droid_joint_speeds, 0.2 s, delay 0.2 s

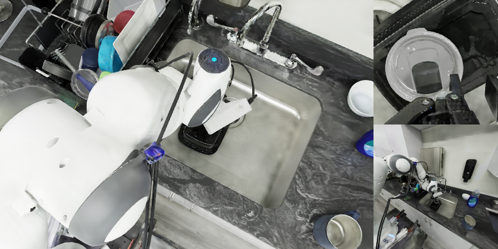R joints -15 37 4 -116 -5 153 -69, 579 -110 -9, 0 0 -100, -87 49 0, 26. Camera 255 -222 943, 26 15 -95, 48 -88 0

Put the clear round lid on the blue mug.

[0.02, 0.17, -0.01, 0.10, -0.02, 0.06, 0.03, 0.70]
